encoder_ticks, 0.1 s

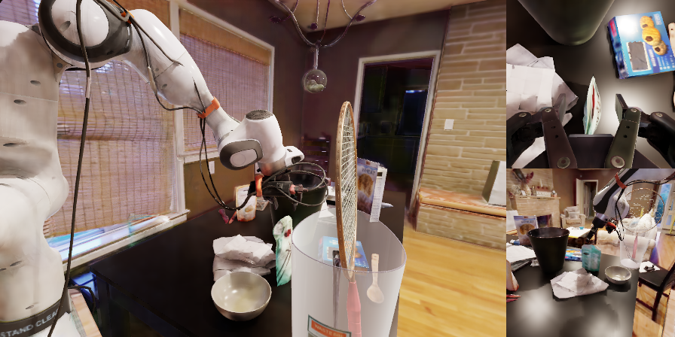R joints -30 9 18 -128 25 163 -53, 633 -131 240, 47 7 -88, 30 -95 8, 60. Camera -6 -596 531, 71 68 -20, 70 -72 2
1712,2152,2247,590,2338,3905,1442,60

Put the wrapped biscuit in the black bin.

1707,2126,2246,552,2366,3917,1452,60
